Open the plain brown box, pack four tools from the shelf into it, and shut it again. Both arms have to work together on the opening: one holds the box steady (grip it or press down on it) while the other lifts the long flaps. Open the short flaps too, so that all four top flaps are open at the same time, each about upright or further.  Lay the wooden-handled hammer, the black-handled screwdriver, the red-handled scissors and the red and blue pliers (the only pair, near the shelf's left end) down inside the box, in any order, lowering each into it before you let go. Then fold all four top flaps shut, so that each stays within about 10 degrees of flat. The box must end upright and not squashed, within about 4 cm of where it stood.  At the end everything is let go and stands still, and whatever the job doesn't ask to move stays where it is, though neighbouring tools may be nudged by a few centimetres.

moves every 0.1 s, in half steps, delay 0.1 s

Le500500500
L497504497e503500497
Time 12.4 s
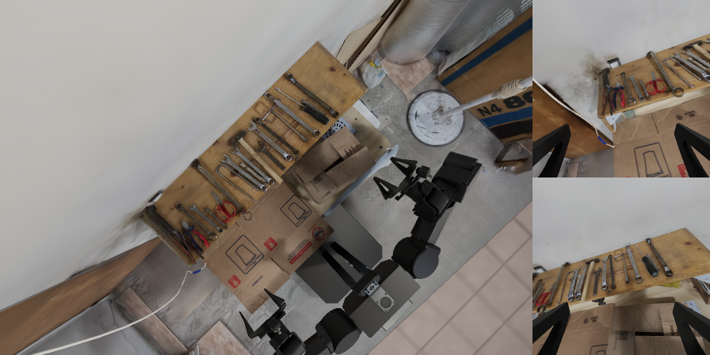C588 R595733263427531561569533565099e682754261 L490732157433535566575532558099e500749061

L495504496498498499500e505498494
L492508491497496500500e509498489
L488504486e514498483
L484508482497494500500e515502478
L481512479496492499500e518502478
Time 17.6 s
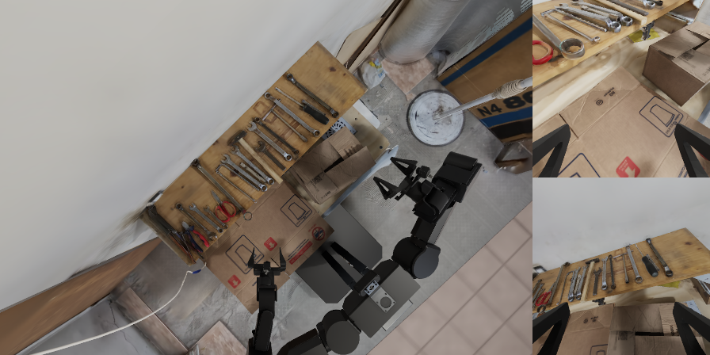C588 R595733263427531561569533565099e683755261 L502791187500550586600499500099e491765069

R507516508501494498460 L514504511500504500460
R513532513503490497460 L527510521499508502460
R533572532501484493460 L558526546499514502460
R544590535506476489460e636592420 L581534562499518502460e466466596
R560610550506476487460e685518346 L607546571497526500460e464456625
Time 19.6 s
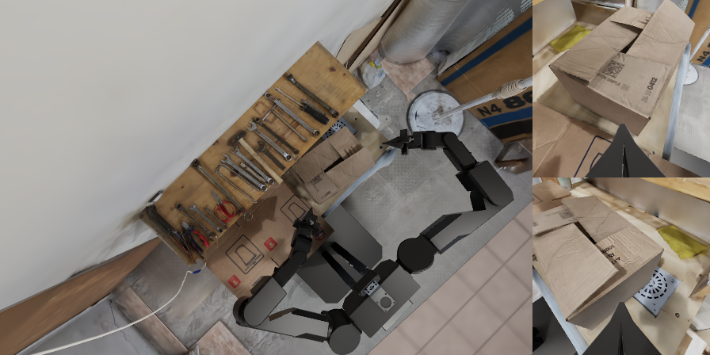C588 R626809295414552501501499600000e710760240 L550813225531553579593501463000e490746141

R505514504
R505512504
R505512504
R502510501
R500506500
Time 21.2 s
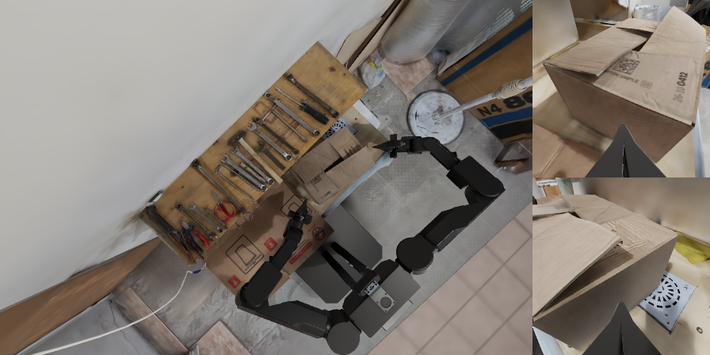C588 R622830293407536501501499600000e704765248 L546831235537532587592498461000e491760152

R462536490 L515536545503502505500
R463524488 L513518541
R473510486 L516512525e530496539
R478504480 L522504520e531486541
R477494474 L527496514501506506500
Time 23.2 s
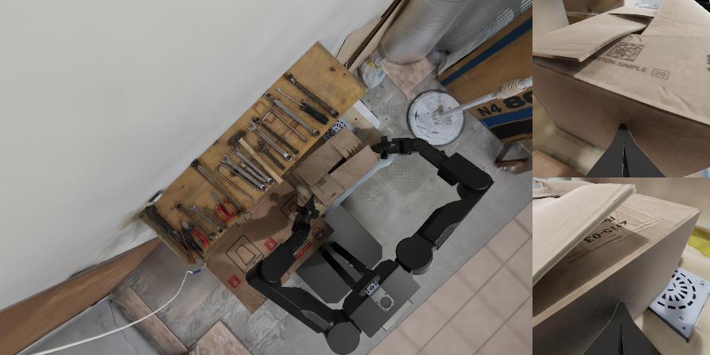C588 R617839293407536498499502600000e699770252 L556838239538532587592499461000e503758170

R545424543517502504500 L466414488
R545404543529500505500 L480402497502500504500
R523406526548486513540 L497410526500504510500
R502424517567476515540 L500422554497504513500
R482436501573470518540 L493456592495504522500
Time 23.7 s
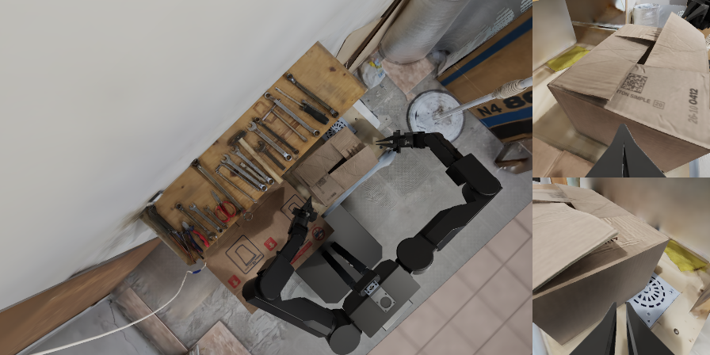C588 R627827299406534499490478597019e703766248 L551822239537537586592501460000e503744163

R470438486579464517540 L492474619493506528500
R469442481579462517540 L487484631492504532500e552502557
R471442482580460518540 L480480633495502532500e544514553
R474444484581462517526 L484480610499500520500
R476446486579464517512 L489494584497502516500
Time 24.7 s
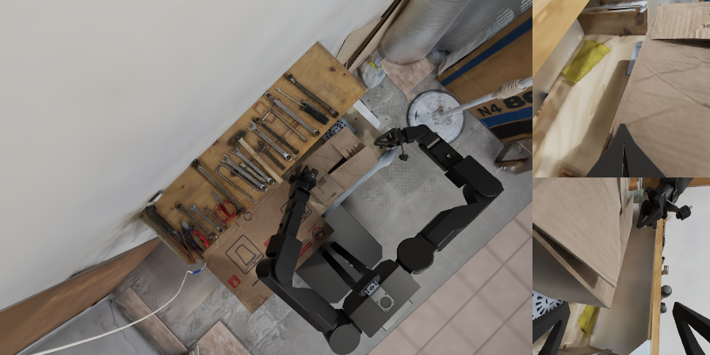C588 R620813296406527481473404496098e704765247 L546820272527557578586522454000e513746176

R493478502506498505500 L510496500
R493478505505500507500
R496480505 L496498499
R496480505
R496482505
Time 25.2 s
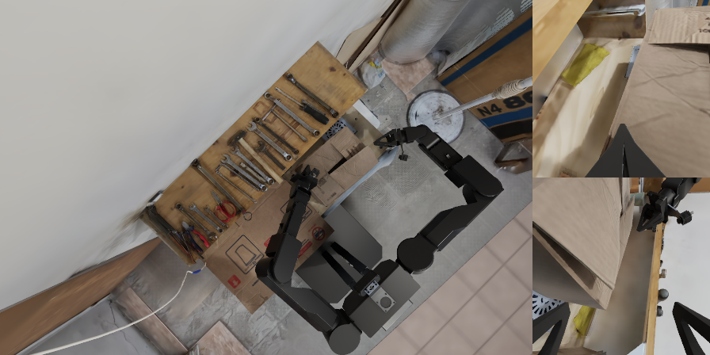C588 R619812296406527480474404493098e704765248 L547819272528556578586522454000e513747175

R496482505
R497488503
R499494502
R499496502
hold
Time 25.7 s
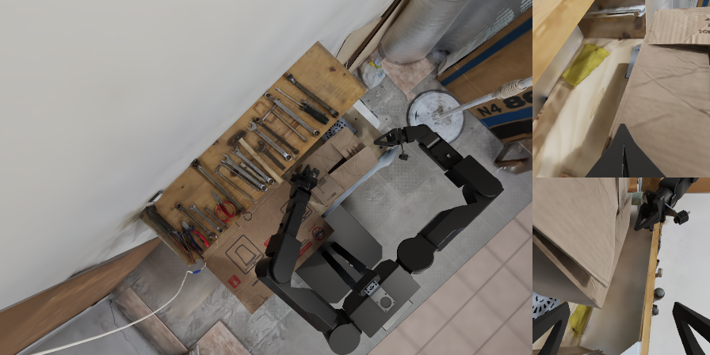C588 R619810296406526480475404491098e704765247 L547819272528556578586522454000e512747175

hold
hold
hold
R500498500 L500508500
R501498498 L502516501
R499498494 L502528501498502499500
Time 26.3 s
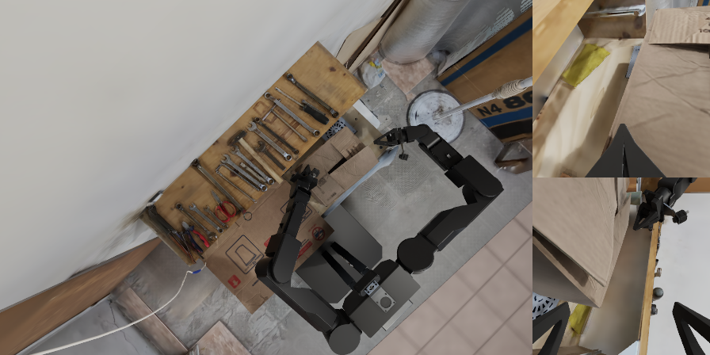C588 R619810297405526480476403491098e704765247 L547820272528556578586522454000e512748175

R496500492 L503536503
R487504484 L502536501
R481508479 L501540498
R471512466 L505534497
R463514463497494497500 L508536493
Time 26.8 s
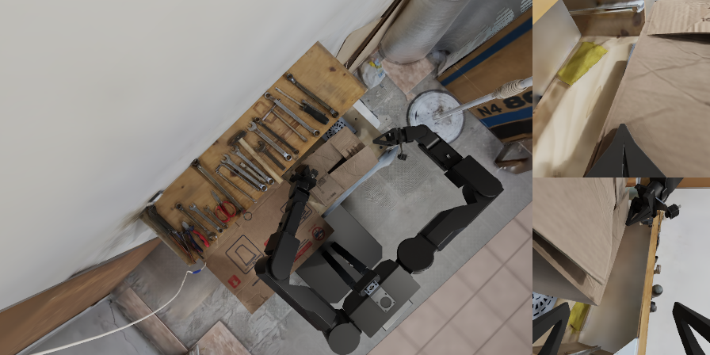C588 R617809297405525483476403491098e704765248 L547824272529554579586521454000e511752176

R455516457498492496500 L509536492495502503500
R449512454498492499500 L509534492493502502500
R458502456499492502500 L509534492493502499500
R470498461500492500500 L509534492493500499500
R488484467500492497500 L509534492493500499500
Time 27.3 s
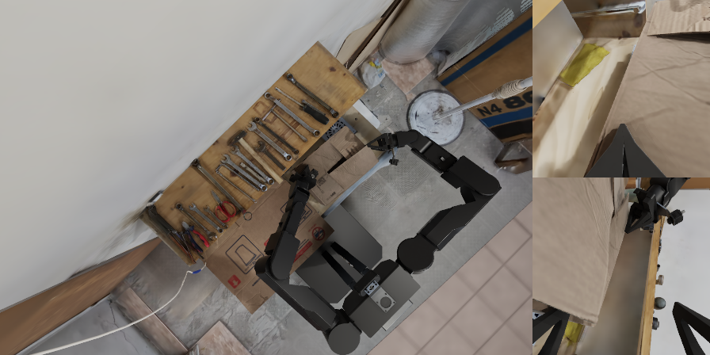C588 R609811292405526482476403492099e703766248 L547824273528553580586523454000e511752176

R501468467500490500500 L510534490493502499500
R514448460502488501500 L508534491493502499500
R528442453500488500500 L508534491492502501500
R535440441500490497500 L508534491492500501500
R539450432496490492500 L508534491492500501500
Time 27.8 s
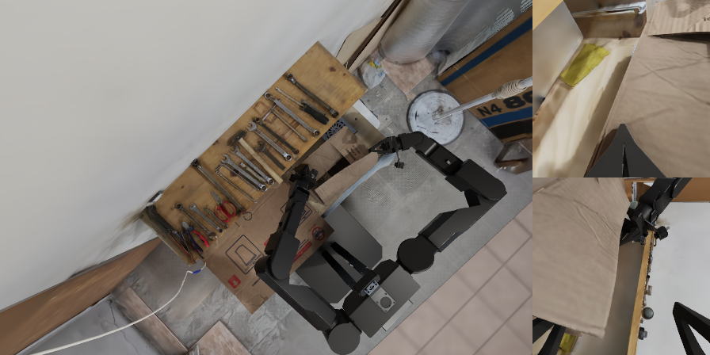C588 R612803285407527476475404491099e707763243 L547824273528553580586523454000e511752176

R544466417488496486500 L508534491493502499500
R543484414483504479500 L509534492493502499500
R543512411482510475500 L508534491493500499500
R539532416481518472500 L508534491492500501500
R536562424475524470500 L508534491492502501500
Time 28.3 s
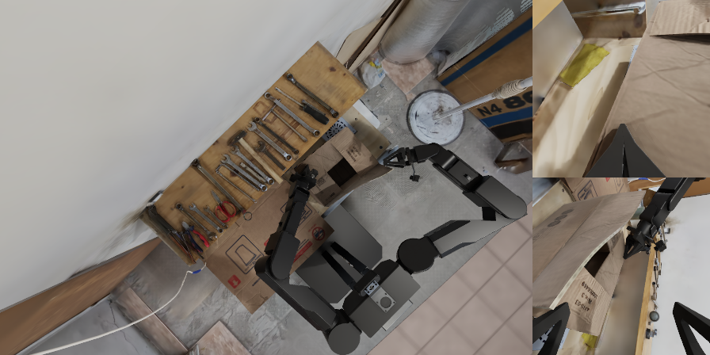C588 R623798272410538480460408505099e717754228 L547824273528553580586523454000e511753176

R531578433474528472500 L508534491493502502500
R523592446472530475500 L508534491493500502500
R515590458473530479500 L508534491492500501500
R507572469478522482500 L509534489493502499500
R503554474483514486500 L508534491493502499500
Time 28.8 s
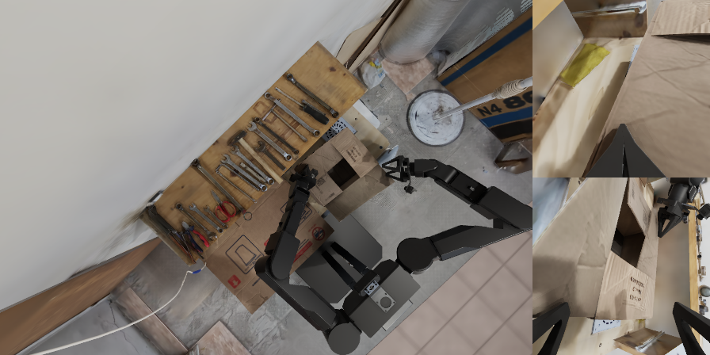C588 R629814266415553500450420534099e719747221 L547824273528553580586523455000e511753177

R497514482488506493500 L508534491494500501500
R494486482491500495500 L508534491493500502500
R489466491 L509534489492502501500
R488458493 L509534489492502501500
R493478489 L508534491492502501500
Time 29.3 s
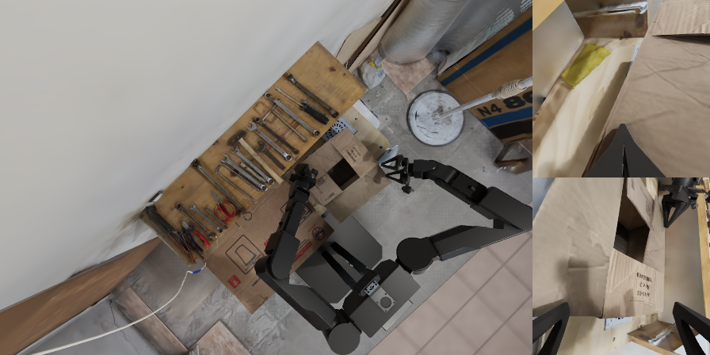C588 R628812266417556502449425542099e719746221 L547824273528553580586523455000e511753177

R499494489 L508534491492502501500
R503508487 L508534491492502501500
R503508487 L508534491493502499500
R503508487 L508534491494502501500
R503508487 L508534491493500502500
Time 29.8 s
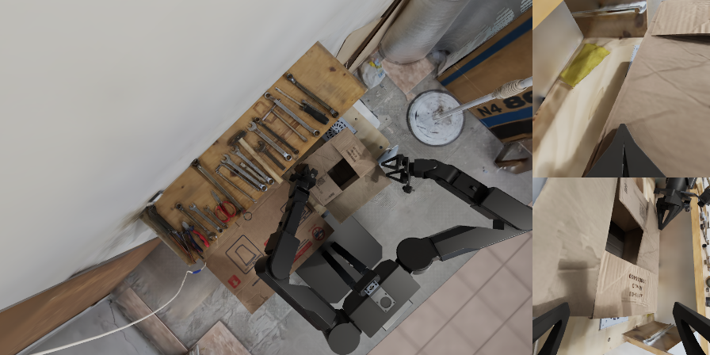C588 R627810266417556502450424541099e719746220 L547824273528553580586523455000e511753177

R502506491 L507534488492500501500
R501504493 L510534488492502501500
R501502496 L510534488493502499500
L507534488493502499500
L507534488493502499500
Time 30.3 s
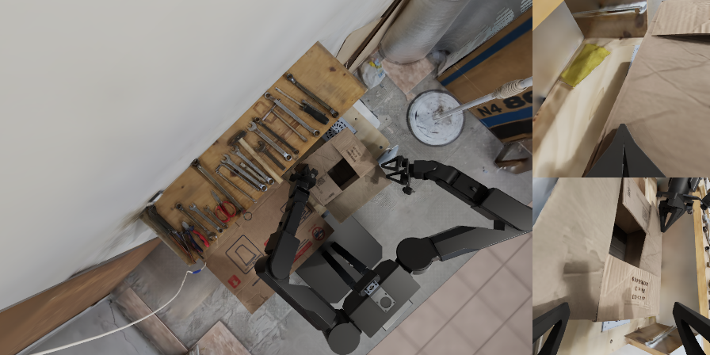C588 R628810265418557501449425541099e719746220 L547824273528553580586523455000e511753177

L507534488492500501500
R483500502503504500500 L505516491492502501500
R466500504507506498500 L503500493493504499500
R426496500513510500500 L507474482491506498500
R390494499520514501500 L513450472494506495500
R368492486522510502500 L525452443495506491500
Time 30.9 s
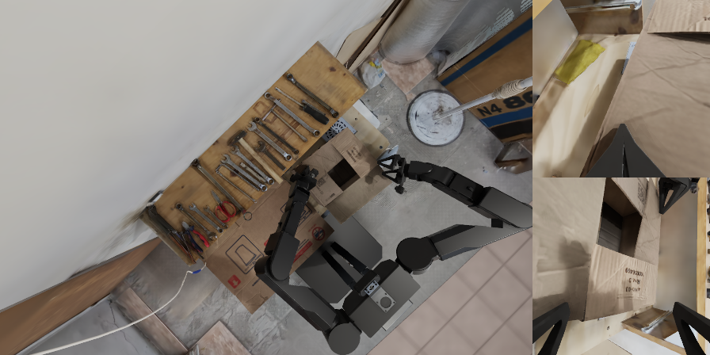C588 R621811269421559516451423541099e717749225 L548824271530557577585520452000e510751175

R363490485522512502500 L538462420494502488500
R364488488523512500500 L555488396490504484500
R362486487523510503500 L570498384487508482500
R381484492521508506500 L560508400490508484500
R399484491516506505500 L548510418494506488500
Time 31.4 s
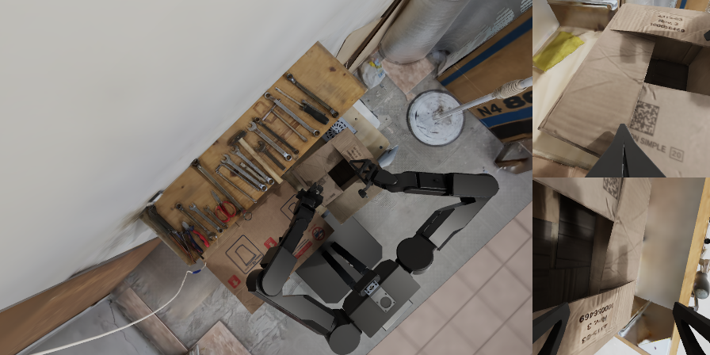C588 R592812270429557542454418533099e702768249 L556820250538558572586505450000e504746165

R433500503510504503500 L527522450495502493500e500496497
R449512506503498505500 L515534468495502496500e505502509
R465532521 L500542484
R469552529 L500536490
R463556530 L503532490
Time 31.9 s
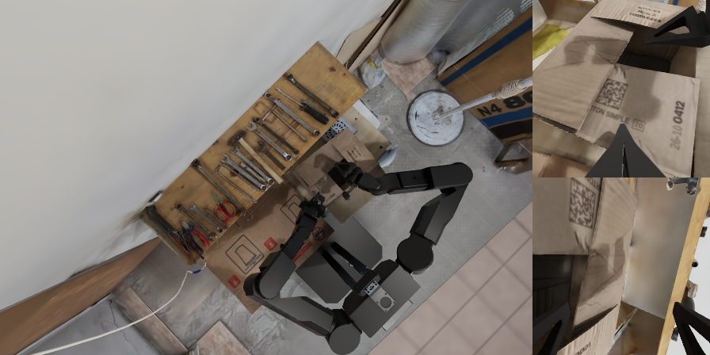C588 R578814270429551548456414527099e688780260 L560824242541556572586500450000e501746163

R459548531 L501528493
R458534536 L501518496
R457530535 L501516496
R468506531 L502516494e511494512
R476486524 L501516496e513492513
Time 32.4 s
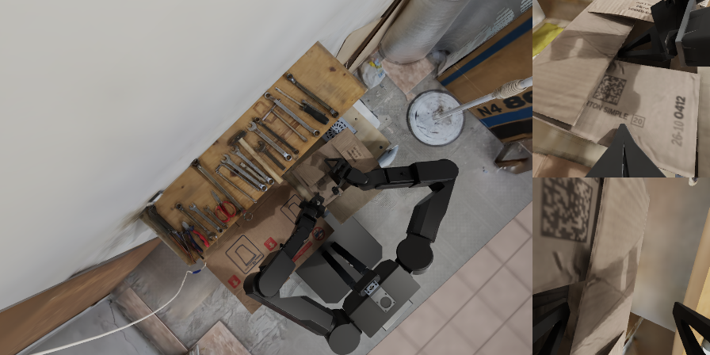C588 R569823274429553547456415528099e680786264 L560826241542555572586501449000e501748163

R482446522 L501516496495502503500
R482418522 L504514495
R475402531505504507500 L504514495
R469398539504504508500 L504514495
R460410550502504507500 L505514494
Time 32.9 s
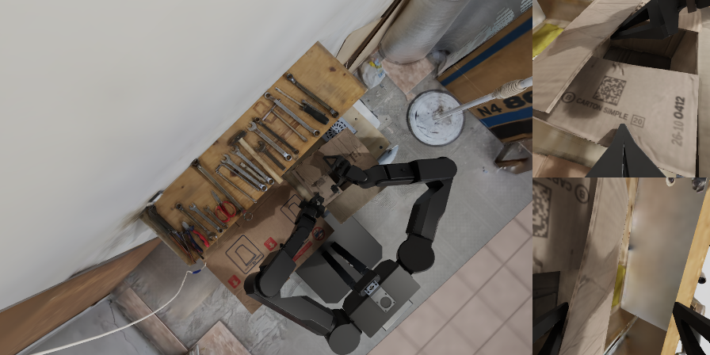C588 R567812276430555546453417529099e676783266 L560826242542555572586501449000e502747164

R454416561502504507500e458470517 L505514494
R449434567501504506500e452474518 L504514495
R450452572502506504500 L504514495
R452480566 L504514495
R456490562 L505514494
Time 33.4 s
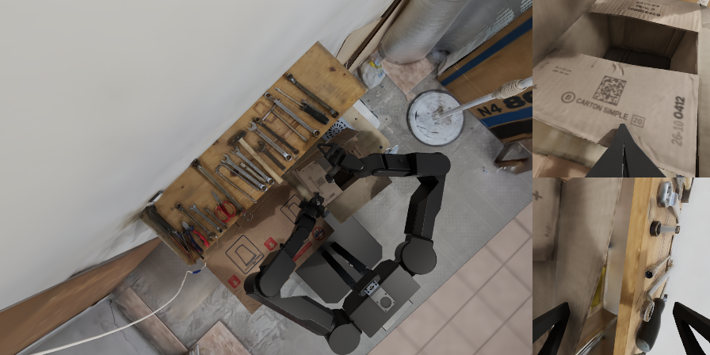C588 R557798288429553547456415528099e668778269 L560826242542555572586501449000e502747164

R472492544 L504514495
R485494529 L504514495
R510494498497506500500 L504514495
R528496474494508501500 L505514494
R547506451476518504460 L505514494
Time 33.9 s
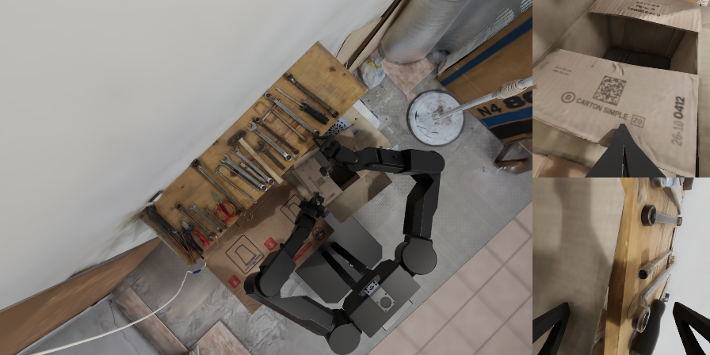C588 R554798292431554548456416532099e664778270 L560826242542555572586501449000e502747164

R568518444461530504460 L504514495
R571530450447540506460 L504514495
R573530454437548508460 L504514495
R574532459438552507460 L504514495
R572532458438552507467 L504514495
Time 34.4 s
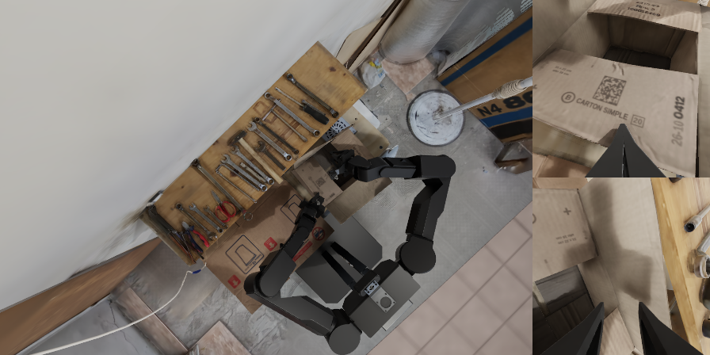C588 R572806281445573541482442580023e675780267 L560826242542555572586501449000e502747164

R557528461449552503487e531488487 L505514494
R545526469460554496500e511486496 L505514494
R523522468468552489500 L504514495
R508516473478550485500 L504514495
R490512474482548488500 L504514495
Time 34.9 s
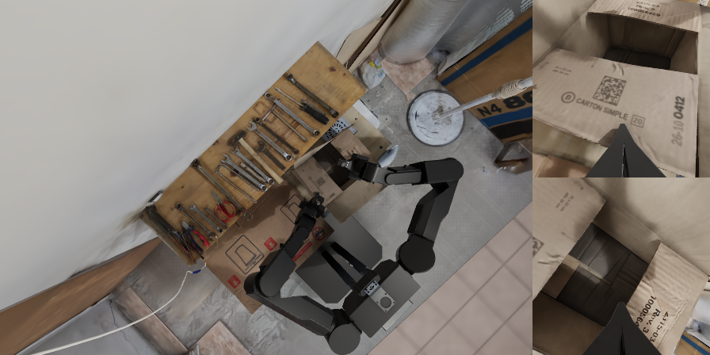C588 R587815275469590532533479592000e679778265 L560826242542555572586501449000e502747164

R487514472480548487500e417426530 L504514495
R498510480484550482500e417394523 L504514495
R502508488488550480500 L505514494
R498512486487538482500 L505514494
R498510493488530486500e442456505 L504514495
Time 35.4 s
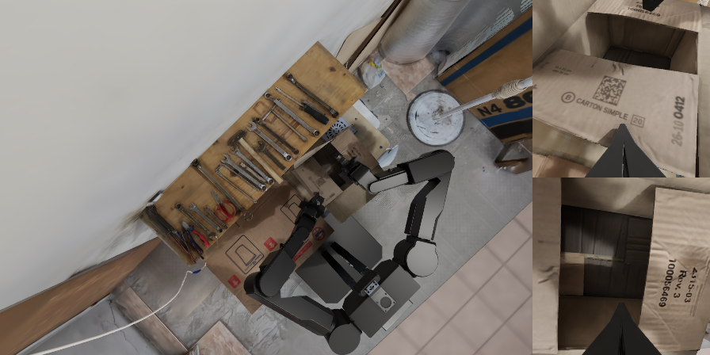C588 R588819269495597523571487569000e662765270 L560826242542555572586501449000e502747164

R494496511498520496500 L504514495
R489490514503508500500 L504514495
R492494509 L505514494
R491494511e488480498 L504514495
R491492511e491480498 L504514495
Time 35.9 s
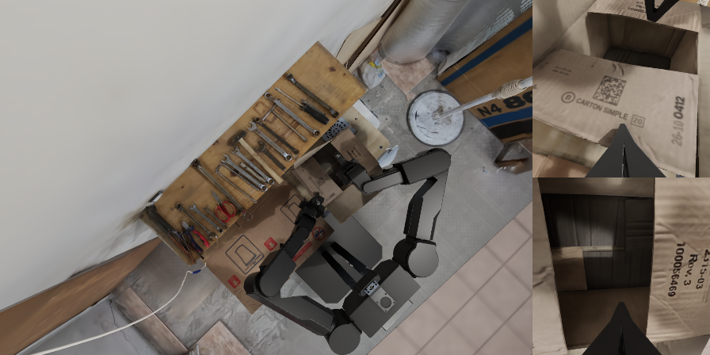C588 R589821268502598519577487562000e656761271 L560826242542555572586501449000e502747164

R491488511 L504514495
R492494507 L505514494
R496496502 L505514494
R496496502 L504514495
L502514494
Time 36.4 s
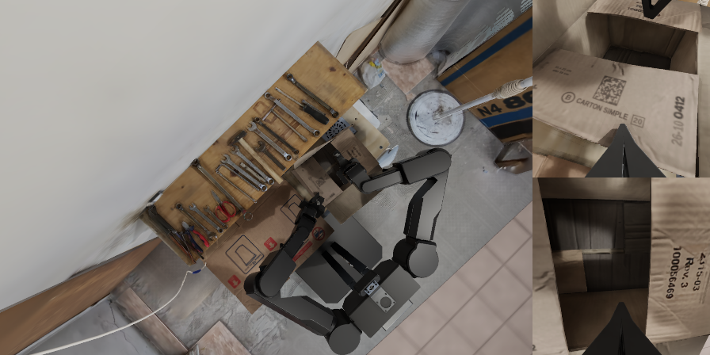C588 R588820269502598520578486561000e655759270 L560826242542555572586501449000e502747164

L504514495
L504514495
L504514495
L504514495
L504514495
R502512504501500498500 L504514495
R502522507501500496500 L505514494
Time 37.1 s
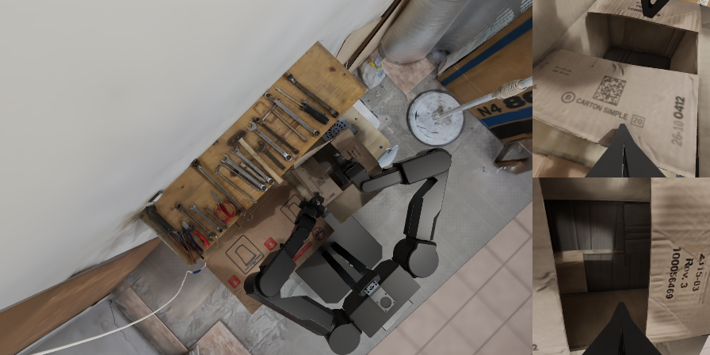C588 R588820269502598520578486561000e655758270 L560826242542555572586501449000e502747164

R503548512502500491500 L505514494
R503568518503500487500e465506505 L504514495
R513578518501500483500e465504505 L502514494
R518564522503500484500 L504514495
R517534529505502494500 L504514495
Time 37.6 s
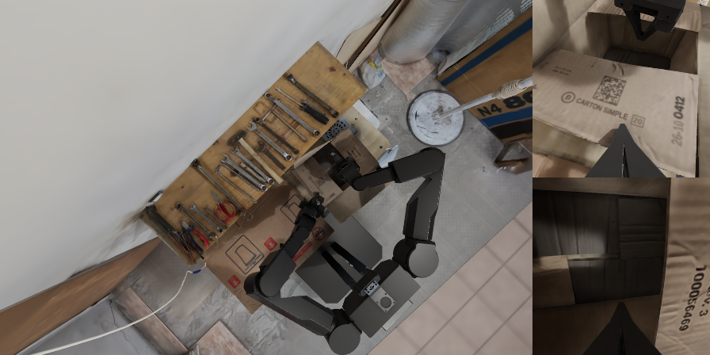C588 R588832273510597522576478561000e650759271 L560826242542555572586501449000e502747164

R528526525 L504514495
R531510519 L505514494
R532498521e526480493 L504514495
R523476516e523466490 L504514495
R512450514505502504500 L504514495
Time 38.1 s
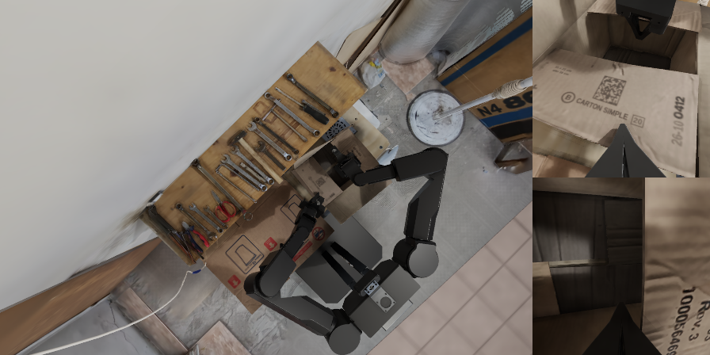C588 R592834277513597523575476562000e653758271 L560826242542555572586501449000e502747164

R512438520506500512500 L504514495
R522434518503498515500 L502514494
R534428525505500522500 L501514493
R539428528506500528500e610488465 L498516493
R553438533503502531500e623504458 L497514495
